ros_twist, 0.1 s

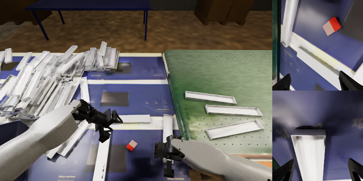R 396 -92 55, 17 -2 -98, 14 99 0, 81. L 494 161 170, 10 -61 -79, -25 75 -61, 71. Base. Camera 156 59 786, 69 0 -73, 0 -100 0

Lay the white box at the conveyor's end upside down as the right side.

right_twist: {linear: {x: 0.005, y: -0.033, z: 0.016}, angular: {x: -0.01, y: -0.01, z: -0.09}}
right_gripper: {position: 0.082}
left_twist: {linear: {x: -0.024, y: 0.002, z: -0.024}, angular: {x: 0.02, y: 0.05, z: -0.04}}
left_gripper: {position: 0.072}
cmd_vel: {linear: {x: 0.000, y: 0.000}, angular: {z: 0.00}}
